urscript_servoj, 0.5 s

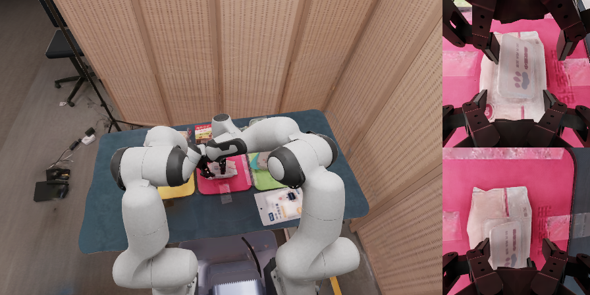R joints 4 32 24 -113 -10 133 76, 507 20 64, -18 1 -98, -98 -4 17, 68. L joints -2 28 -9 -127 -65 147 90, 519 73 31, 4 -58 -81, -100 -6 0, 72. Camera -138 47 1182, 57 -2 -82, -5 -100 -1
servoj([0.0657, 0.5551, 0.4137, -1.9671, -0.1806, 2.3160, 1.3188]) # right
rq_move(52) # right
servoj([-0.0306, 0.4909, -0.1634, -2.2186, -1.1288, 2.5598, 1.5649]) # left
rq_move(40) # left

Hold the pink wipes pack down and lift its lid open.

servoj([0.0494, 0.4467, 0.4450, -2.0832, -0.1321, 2.3133, 1.2978]) # right
servoj([-0.0313, 0.4939, -0.1592, -2.2213, -1.1212, 2.5603, 1.5618]) # left
rq_move(160) # left
